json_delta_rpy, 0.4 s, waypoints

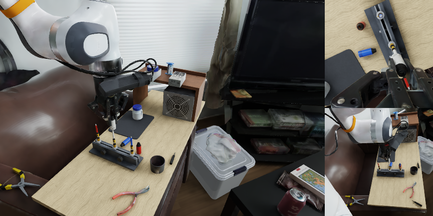R 457 -70 383, 0 0 -100, -90 44 0, 20. Camera 45 -392 744, 81 29 -52, 36 -93 4

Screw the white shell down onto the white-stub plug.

{"arm": {"position": {"x": -1.3, "y": 1.9, "z": -11.4}, "rotation": {"roll": -0.2, "pitch": 0.2, "yaw": 0.0}, "grip": 0.00}}
